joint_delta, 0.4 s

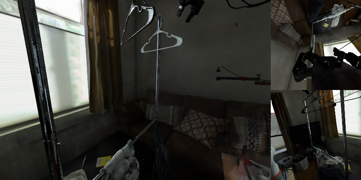R joints -6 -31 -5 -90 -4 95 4, 416 -109 1070, 56 -13 -82, 27 96 3, 89. Camera 260 510 802, 60 -78 -18, -80 -60 -1

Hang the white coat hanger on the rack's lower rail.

R484561490579479498505500
